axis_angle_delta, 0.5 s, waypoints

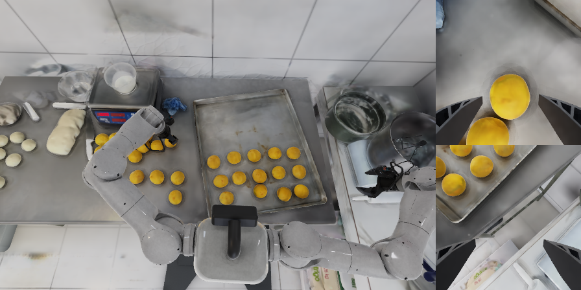R 284 -607 155, 27 34 -90, 79 -61 0, 89. L 498 319 62, 16 -13 -98, -62 -79 0, 83. Camera -14 49 1135, 41 1 -91, 5 -100 1

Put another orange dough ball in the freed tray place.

right rotation: -0.26 0.21 -0.94 0.1; gripper: 9.0
left position: -0.2 0.1 -3.9; rotation: -0.03 0.03 1.00 3.1; gripper: 8.3
